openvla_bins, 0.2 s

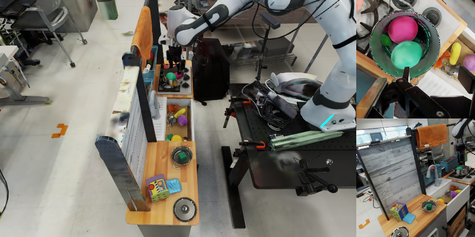R -16 -280 1199, -2 67 75, 60 61 -53, 75. Camera 895, 1 -64 -77

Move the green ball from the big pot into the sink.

127 123 133 129 127 128 217
